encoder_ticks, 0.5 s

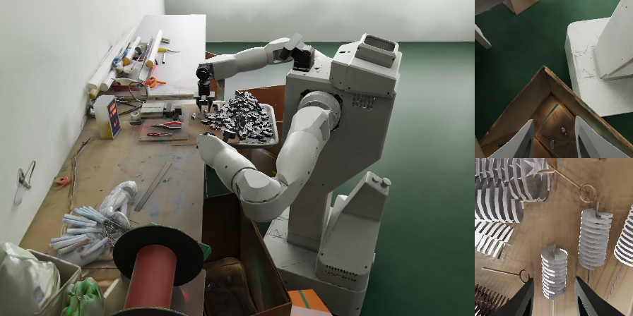R joints -88 -49 94 92 0 -20 84, 626 -219 22, 0 0 -100, 92 39 0, 36. L joints 78 92 -90 -135 39 20 59, 321 212 58, -9 -63 -77, -99 16 -1, 36. Camera -223 1478 1021, 30 -77 -56, -93 -37 0
1051,1489,3121,3092,2049,1823,3000,36,2938,3096,1018,508,2487,2276,2718,36

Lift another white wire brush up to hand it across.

1068,1489,3106,3092,2060,1823,3002,11,3005,2969,1090,567,2720,2395,2575,38
